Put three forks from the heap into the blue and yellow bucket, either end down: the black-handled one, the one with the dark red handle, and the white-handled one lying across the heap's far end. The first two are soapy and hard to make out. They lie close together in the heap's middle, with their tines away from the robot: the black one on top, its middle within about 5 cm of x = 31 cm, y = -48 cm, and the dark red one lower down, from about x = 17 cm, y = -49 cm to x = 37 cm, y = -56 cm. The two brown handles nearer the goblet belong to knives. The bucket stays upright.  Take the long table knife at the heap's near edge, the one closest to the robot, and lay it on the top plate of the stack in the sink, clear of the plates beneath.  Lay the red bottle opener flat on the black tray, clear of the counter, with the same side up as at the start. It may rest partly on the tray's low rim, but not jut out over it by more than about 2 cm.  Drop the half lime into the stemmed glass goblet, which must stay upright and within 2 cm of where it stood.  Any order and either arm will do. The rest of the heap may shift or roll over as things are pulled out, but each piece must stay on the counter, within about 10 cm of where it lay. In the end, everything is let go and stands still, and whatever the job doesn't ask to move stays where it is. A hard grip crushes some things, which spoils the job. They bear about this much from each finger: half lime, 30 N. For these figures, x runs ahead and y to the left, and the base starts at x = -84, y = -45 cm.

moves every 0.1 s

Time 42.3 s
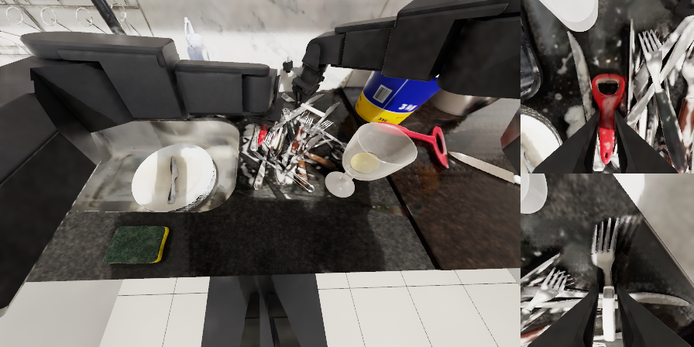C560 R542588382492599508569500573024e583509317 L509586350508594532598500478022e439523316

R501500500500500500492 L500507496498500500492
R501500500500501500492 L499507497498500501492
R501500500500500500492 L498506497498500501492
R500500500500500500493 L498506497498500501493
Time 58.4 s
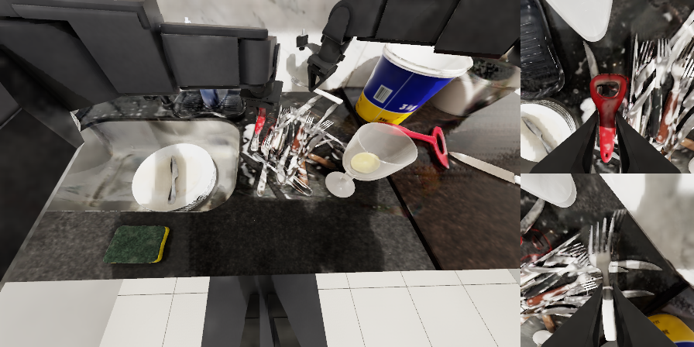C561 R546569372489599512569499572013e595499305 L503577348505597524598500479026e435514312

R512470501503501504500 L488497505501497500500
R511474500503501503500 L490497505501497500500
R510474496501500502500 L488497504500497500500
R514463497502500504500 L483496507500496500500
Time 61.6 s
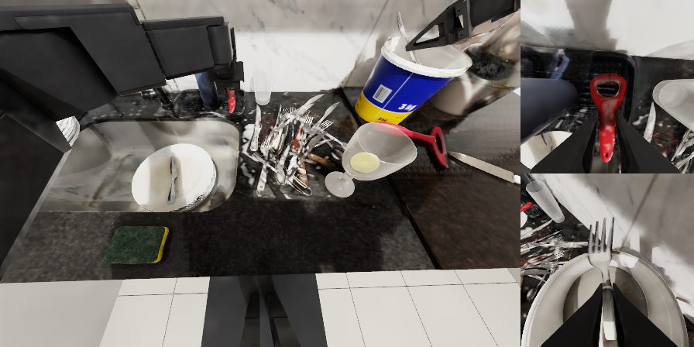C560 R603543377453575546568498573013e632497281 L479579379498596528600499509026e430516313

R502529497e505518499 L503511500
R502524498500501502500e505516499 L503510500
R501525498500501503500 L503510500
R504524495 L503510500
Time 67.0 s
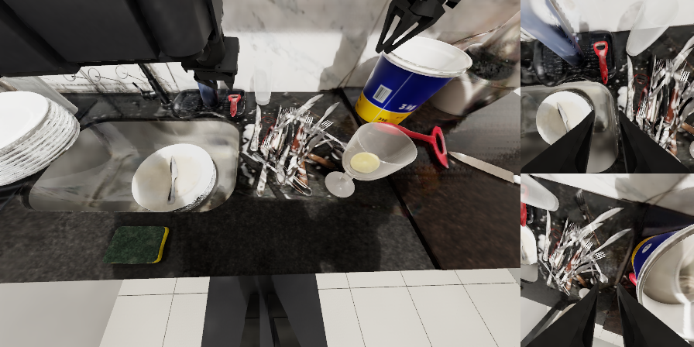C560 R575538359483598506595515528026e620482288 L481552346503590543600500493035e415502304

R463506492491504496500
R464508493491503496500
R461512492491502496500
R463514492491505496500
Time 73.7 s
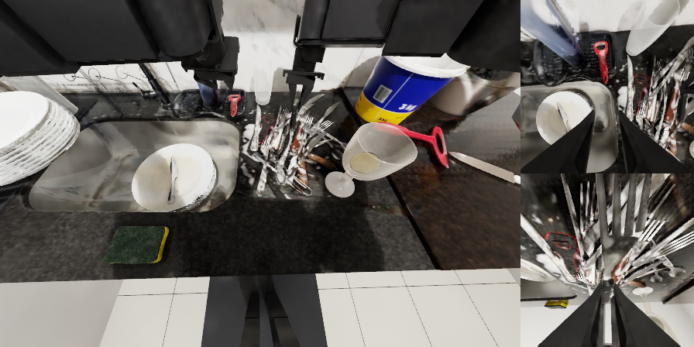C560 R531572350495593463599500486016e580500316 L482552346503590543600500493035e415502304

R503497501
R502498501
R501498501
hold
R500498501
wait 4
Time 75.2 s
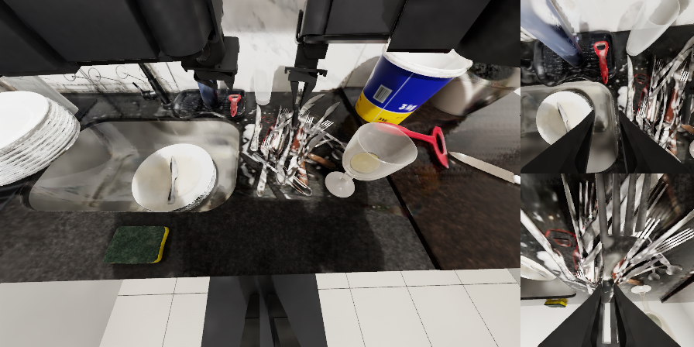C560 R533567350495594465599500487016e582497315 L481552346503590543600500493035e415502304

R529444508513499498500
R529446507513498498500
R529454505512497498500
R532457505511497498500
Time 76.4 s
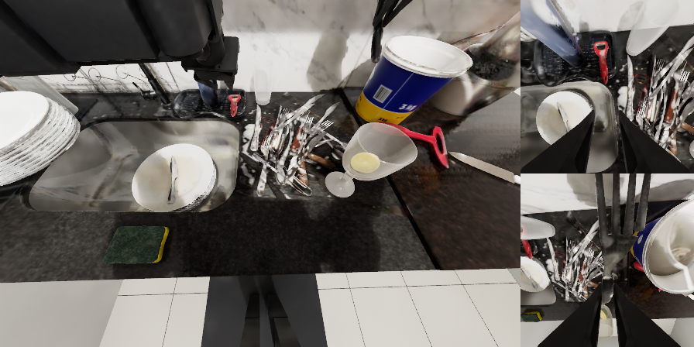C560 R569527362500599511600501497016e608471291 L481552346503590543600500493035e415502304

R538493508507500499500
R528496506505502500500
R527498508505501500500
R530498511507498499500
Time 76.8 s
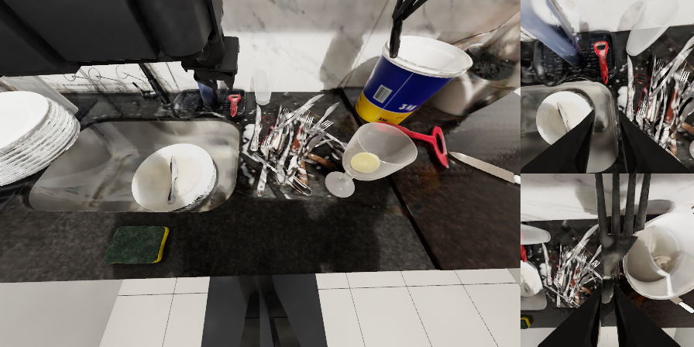C560 R577525365500598518600501499016e613472287 L482552346503590543600500493035e415502304

R541497512508501500500
R531499508505502500500
R529499508505501500500
R531499511507499499500
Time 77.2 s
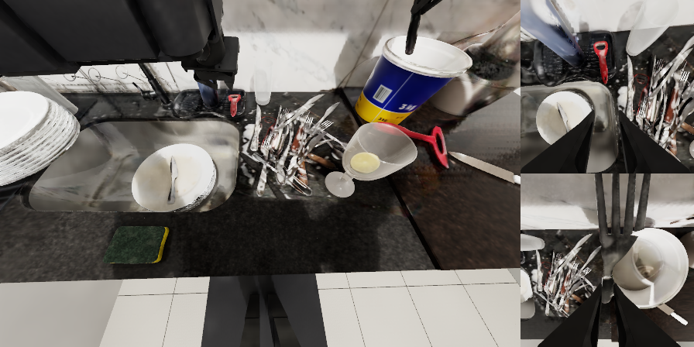C560 R588523369499596527600500502016e618474284 L482552346503590543600500493035e415502304

R542499511508501500500
R532501508505502500500
R527510508506502500500
R527517513510499499500
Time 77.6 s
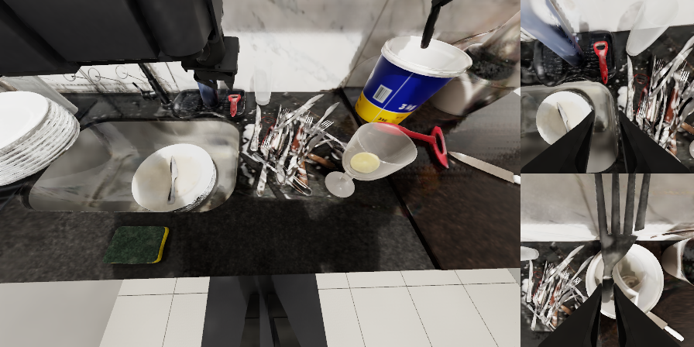C560 R601521374499591542600499503016e624477279 L481552346503590543600500493035e415502304

R533521510509500501500
R525536507508501501500
R514541508510501500500
R503544504508499500500e515531498
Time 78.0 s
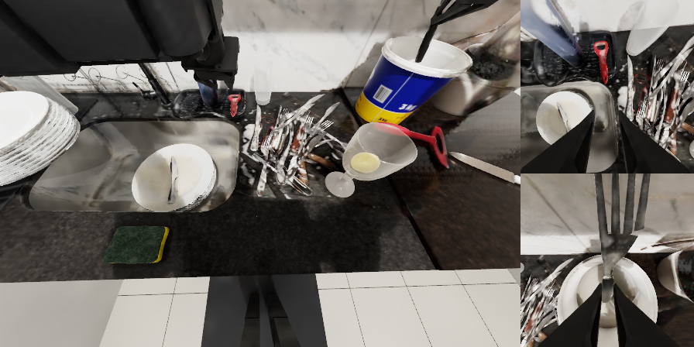C560 R611531379500582557600499502016e630485277 L482552346503590543600500493035e415502304

R497546503508498500500e513532500
R495546503509499502500
R496544501507499501500
R496533500504499500500
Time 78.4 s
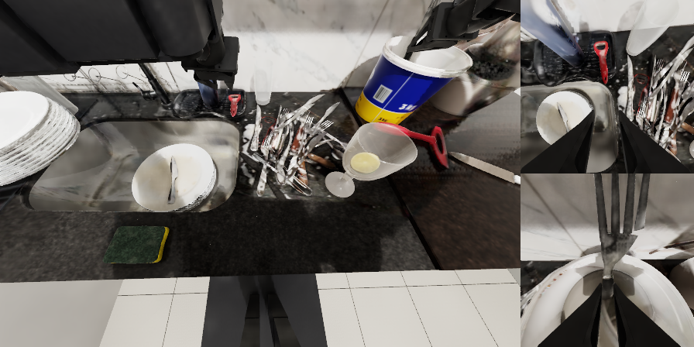C560 R611545382499573568600500502016e634494277 L482552346503590543600500493035e415502304

R497528499
R497524499501499500500
R498526498
R498525497
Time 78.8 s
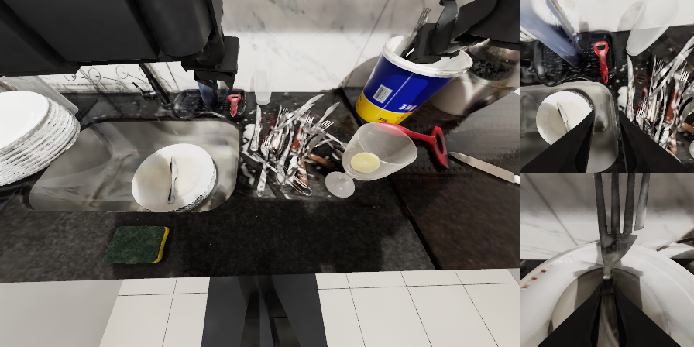C560 R610552382499572570600500502016e634497278 L482552346503590543600500493035e415502304

R499520498
R500514498e503511500
R500514498e503511500
R499514498
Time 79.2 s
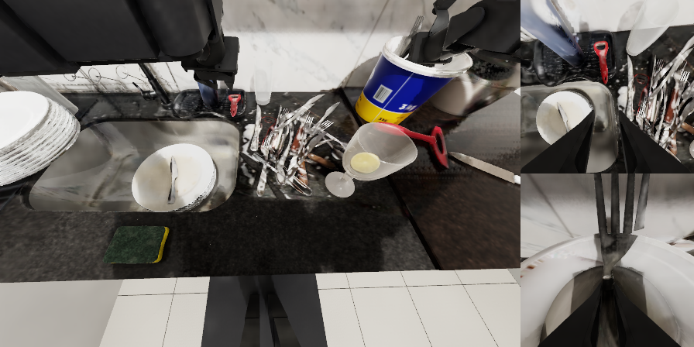C560 R610555382498572570600499503016e635500278 L482552346503590543600500493035e415502304

R501515498
R501515498
R501516498
R500513498
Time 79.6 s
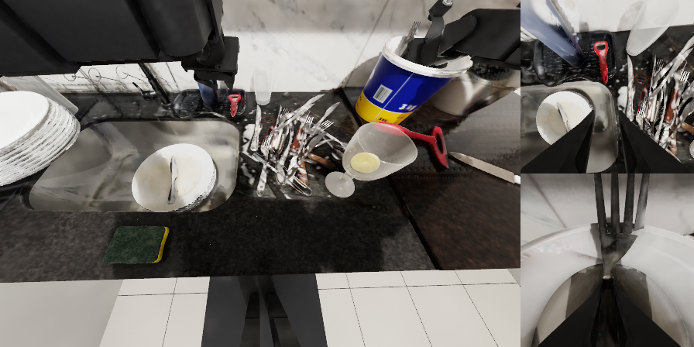C560 R610558382498572570600499503016e635501279 L482552346503590543600500493035e415502304

R500511498
R500508498
R500508498
R500508498
R500508498
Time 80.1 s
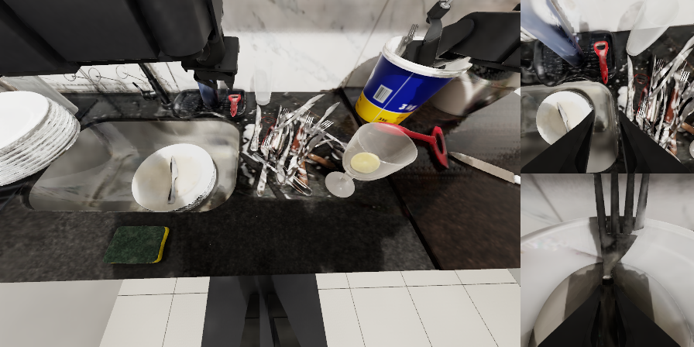C560 R610559382498572569600499503016e635501279 L482552346503590543600500493035e415502304

R500506499
R500502500
hold
hold
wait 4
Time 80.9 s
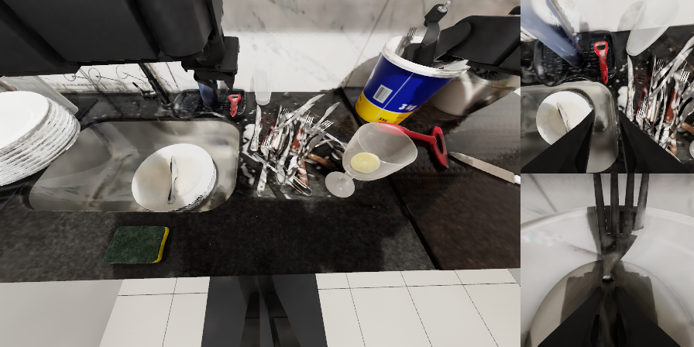C560 R610560382498573569600500503016e635502279 L482552346503590543600500493035e415502304

R501500500501500500516
R501500500501500500516
R500501499500500500512
hold
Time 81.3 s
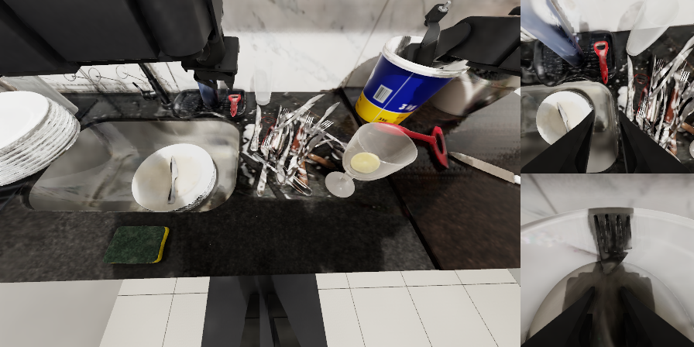C560 R610560382498572569600500503031e635502279 L482552346503590543600500493035e415502304

hold
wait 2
R500479494
R499457490
R493439485498501501500
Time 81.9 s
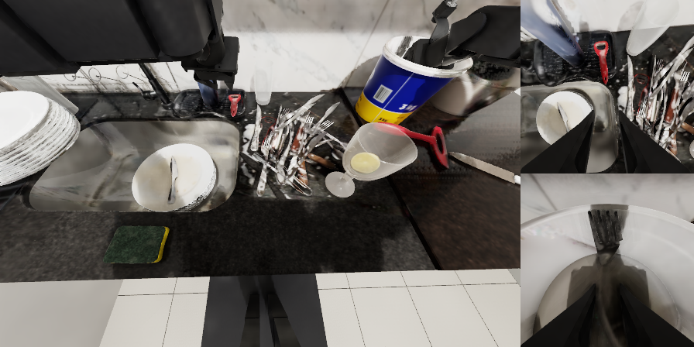C561 R609556372501576565600500500031e633501271 L479553342503590543600500491035e412503302

R486432483496502502500
R471445479492502503500e498480494
R463457476488503504500e493482502
R454471484489501503500
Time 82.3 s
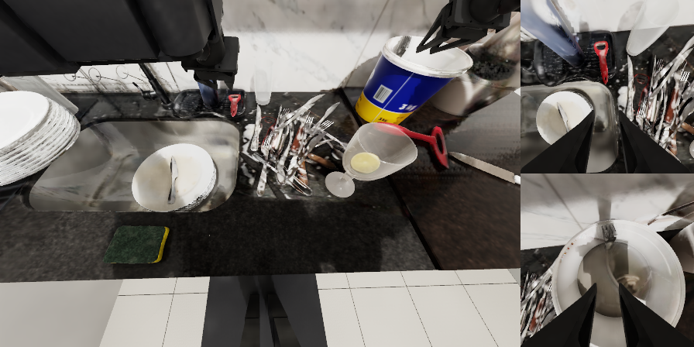C561 R604539362502586551599504489031e633494268 L479553342503590543600500491035e412503302

R449477492490500502500
R457485495492499501500
R461490496493500500495
R462495493491502501495
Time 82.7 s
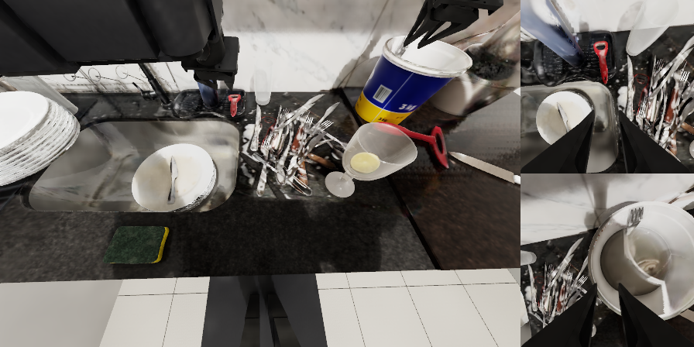C560 R592536363501593537599506484028e629487280 L482552346503590543600500493035e415502304

R454495494491500501500
R454498493491500501500
R457502493491501501500
R459505493491501501500
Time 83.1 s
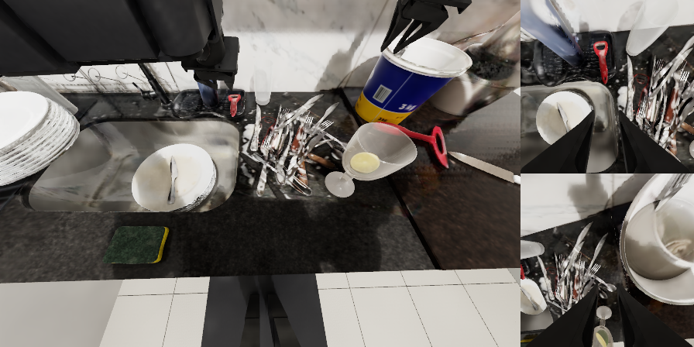C560 R578537359499597523598506479026e621484288 L482552346503590543600500493035e415502304

R460511494491501501500
R461515494490501501500
R462519493489502501500e472500523
R464519494490502501500
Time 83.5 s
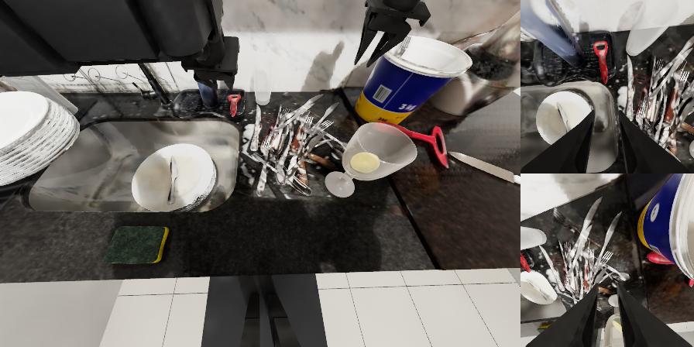C560 R564543356497600509596505474026e612484296 L482552346503590543600500493035e415502304

R466518496491502501500
R466522494490503502500
R465521494490503502500
R463518494490502502500
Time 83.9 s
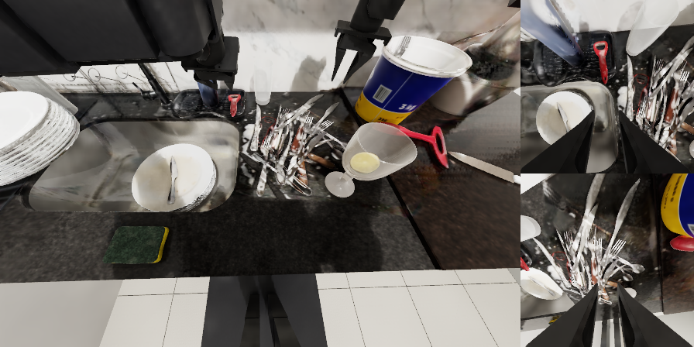C560 R553552352495600495595503468026e603488304 L482552346503590543600500493035e415502304

R463518495491502502500
R467524495491502502500
R471528495491502502500
R475527496492502501500
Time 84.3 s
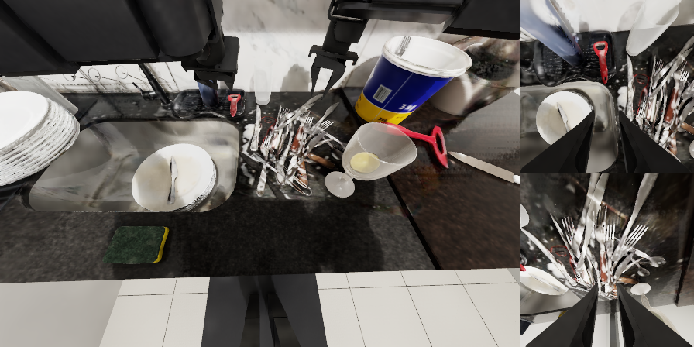C560 R542562350492598482593501464026e595495310 L482552346503590543600500493035e415502304

R482516498495501501500
R488513500
R493514501499500501500
R493517499
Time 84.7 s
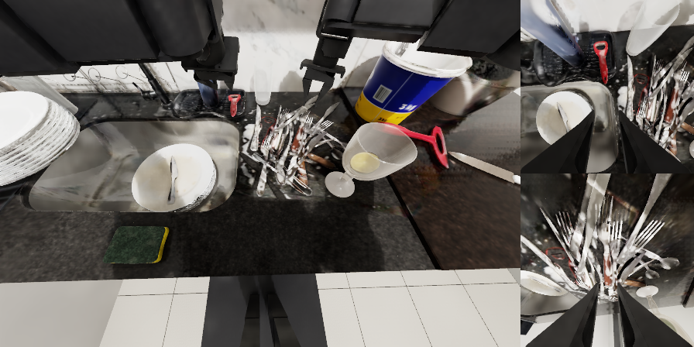C560 R540568349491597478593500462026e593500312 L482552346503590543600500493035e415502304

R493515499
R492509500499500500500
R492507500
R492507501e495510504
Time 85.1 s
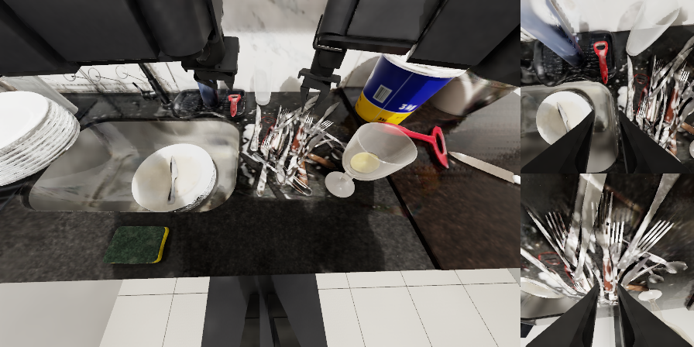C560 R540572349491597477592500462026e592504313 L482552346503590543600500493035e415502304

R493507500
R491508499
R492507499
R492503500
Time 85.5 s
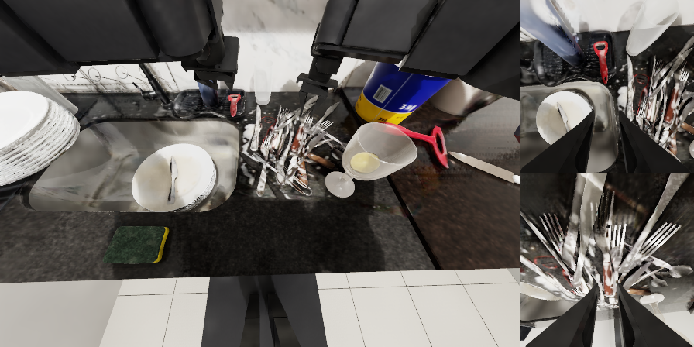C560 R540575349491597477592500462026e592507313 L482552346503590543600500493035e415502304

R493501499
R493499500
R493499500
R493499500
R493499500
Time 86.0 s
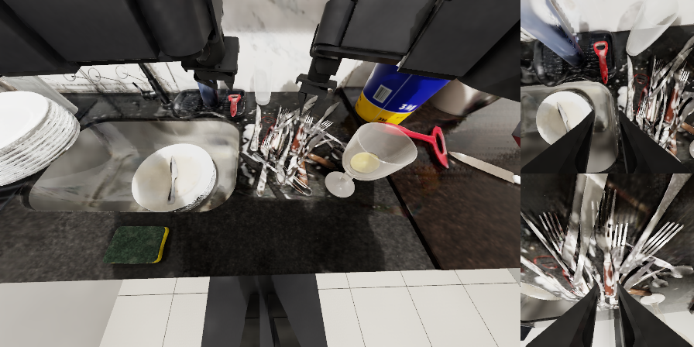C560 R539576349491597477593500462026e592507314 L482552346503590543600500493035e415502304

R494499500
R498499500
hold
hold
R500505501
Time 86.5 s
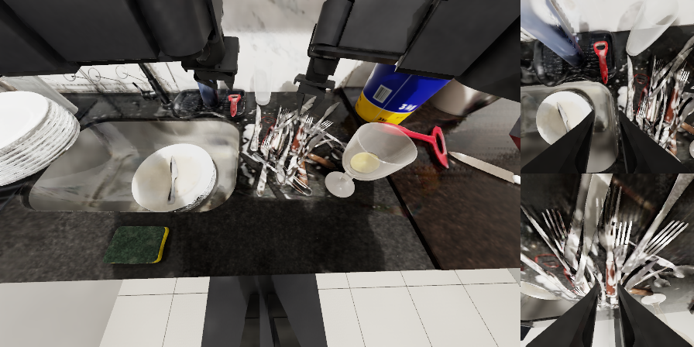C560 R538576349491597477593500463026e591508314 L482552346503590543600500493035e415502304

R501512500
R501520499
R501525498
R501521499
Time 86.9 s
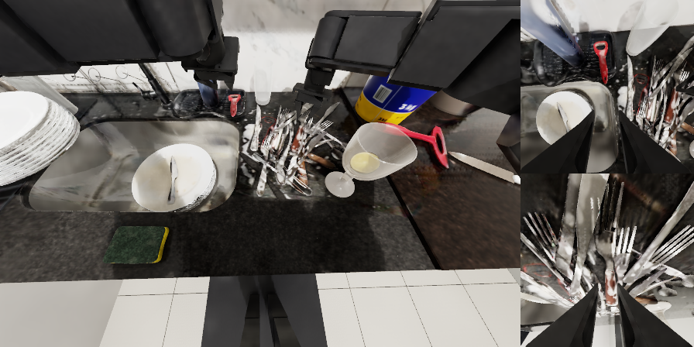C560 R538583349491597477592500462026e591512314 L482552346503590543600500493035e415502304

R500517500
R499511500
R499509500
R500506500
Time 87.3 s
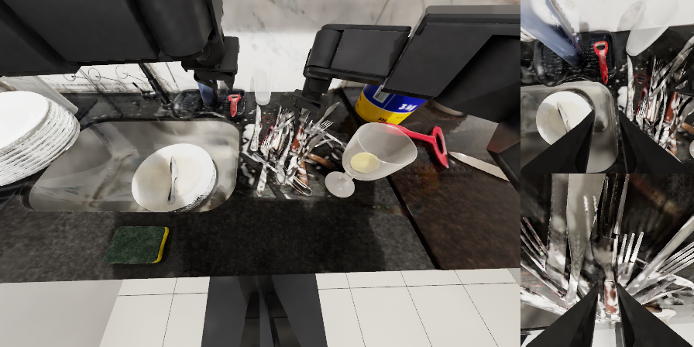C560 R538587349490597477592500462026e591516315 L482552346503590543600500493035e415502304

R500504500
R500503500499500500495
R500502500499500500495
R500502500500500500491
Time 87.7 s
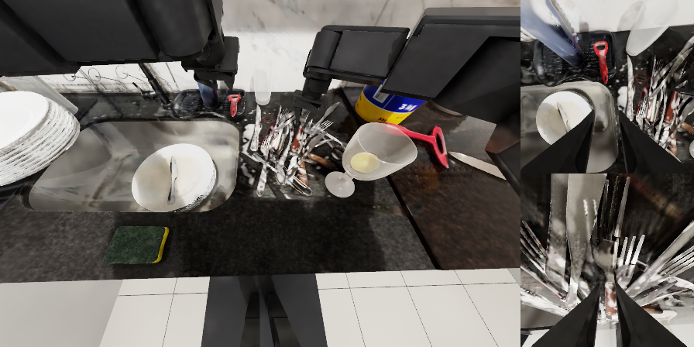C560 R538587349490597476592500461021e591516315 L482552346503590543600500493035e415502304

R500502499500499499491
R500502499500499500491
R500502499500499500493
R500501499500500499495
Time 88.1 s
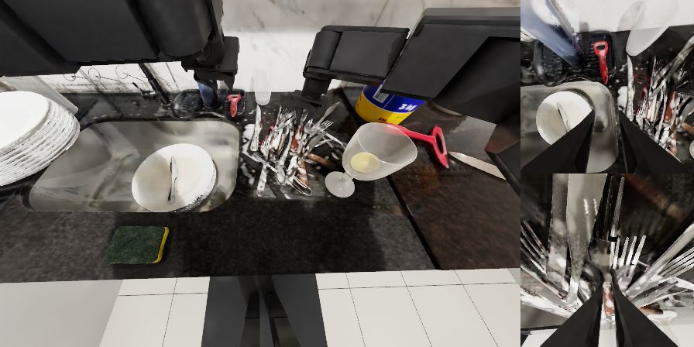C560 R538587349490597476592500462014e591516315 L482552346503590543600500493035e415502304

R501502499500500499495
R500497499500499500505
R500492499
R501481502
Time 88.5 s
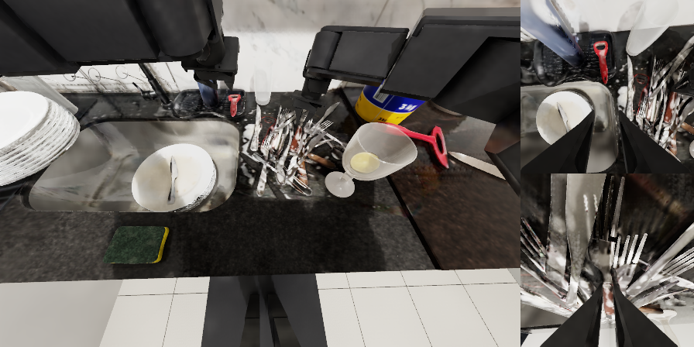C560 R538587349490596475592500462014e591515315 L482552346503590543600500493035e415502304

R503471504503500499500
R507459509506500498500
R508452511507500498500
R507468508505500498500
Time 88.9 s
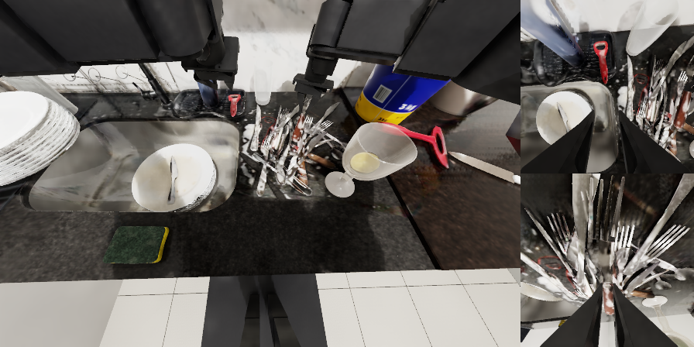C560 R537574351491598480593501463014e591508314 L482552346503590543600500493035e415502304

R507486504
R507496500
R507497500
R506497501
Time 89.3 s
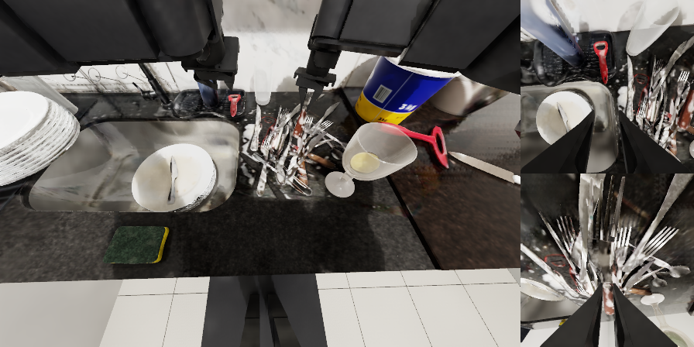C560 R538573351492598481593501463014e591505314 L482552346503590543600500493035e415502304

R506497501
R505498500
R503498500
R501498501
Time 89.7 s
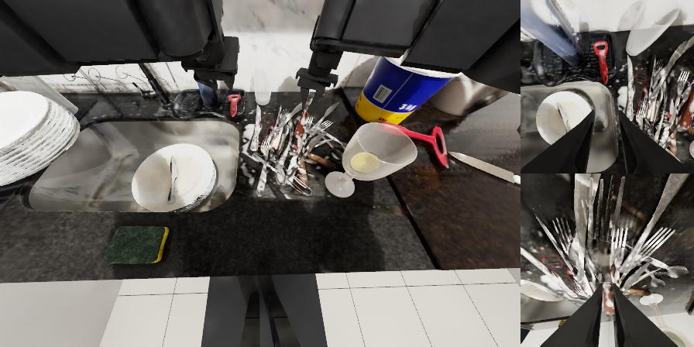C560 R539573351492598481593500463014e592505314 L482552346503590543600500493035e415502304

R501498501
R501498501
R500498501
R500498501
R500498501
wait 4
R509479502503502499500
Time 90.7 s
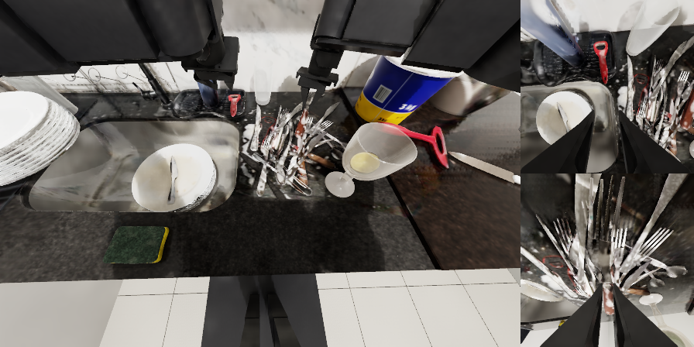C560 R540572351492598481593500462014e592503313 L481552346503590543600500493035e415502304

R517458504506503497500
R522442508508502497500
R521443507508502497500
R524451506507503496500
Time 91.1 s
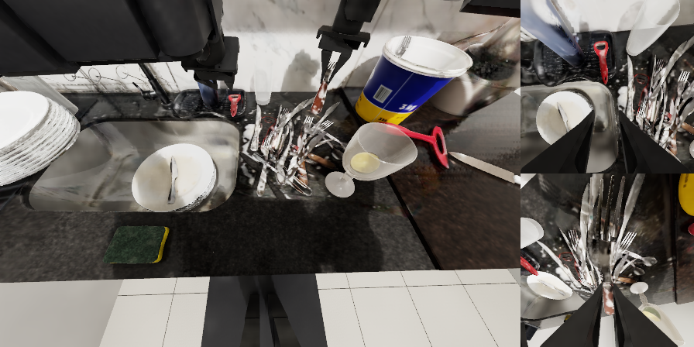C561 R546551349495599490590501457014e594489302 L479553342503590543600500491035e412503302

R526453506507502495500
R533454509509503495500
R536455510509504495500
R543463512508505495500e509469476
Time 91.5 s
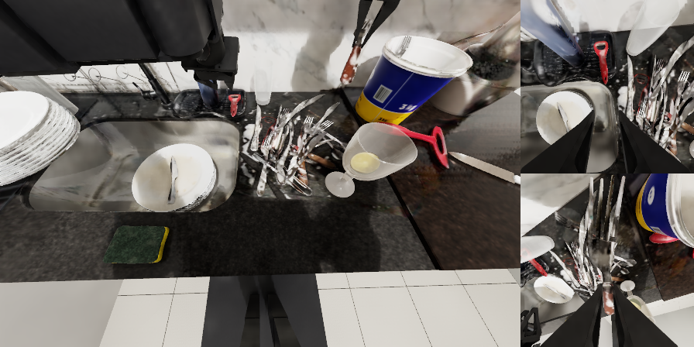C561 R558534352501600501589500454014e597476294 L479553342503590543600500491035e412503302

R546468515509506494500e507473478
R545475514508507495500
R541484513507506496500
R538490512505506496500
